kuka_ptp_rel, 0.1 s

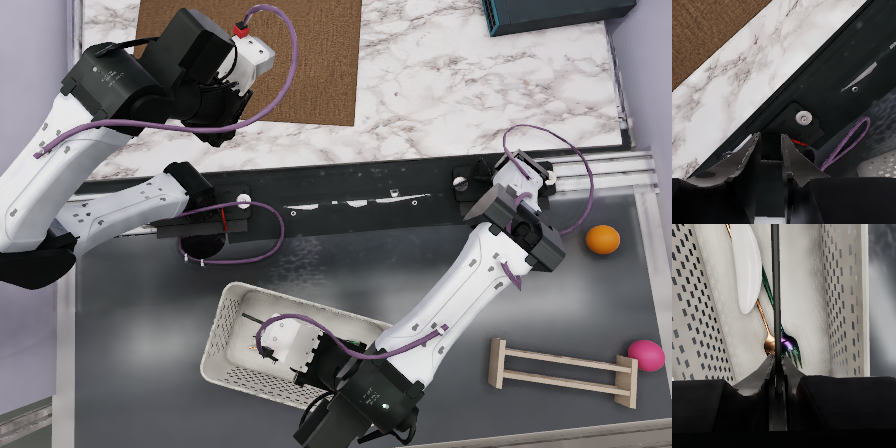R joints 134 128 122 -71 28 68, -286 69 123, 20 45 -87, 88 -47 -4, 5. L joints -51 49 61 -78 0 -5, 88 200 186, 26 -30 -92, -72 -70 3, 18. Camera -176 42 849, 14 -1 -99, -8 -100 0

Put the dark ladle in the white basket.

R: PTP_REL {A1 -0.03, A2 -0.09, A3 -2.45, A4 2.53, A5 0.02, A6 0.08}
R: GRIP(0.0)
L: GRIP(17.7)
